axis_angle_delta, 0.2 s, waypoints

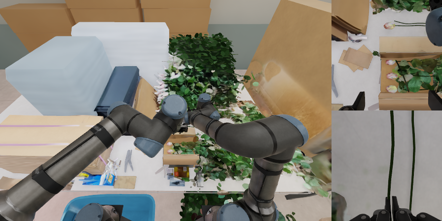R 598 -268 59, 0 -1 -100, 100 -2 0, 5. L 332 -45 374, 34 1 -94, 1 -100 0, 87. Camera -54 -23 947, 68 1 -73, 1 -100 0

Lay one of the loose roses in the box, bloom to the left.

right position: -2.1 -0.1 7.6; rotation: 0.28 -0.96 0.04 0.3; gripper: 0.4
left position: 0.0 0.0 0.0; rotation: 0.65 0.74 0.17 0.1; gripper: 8.8
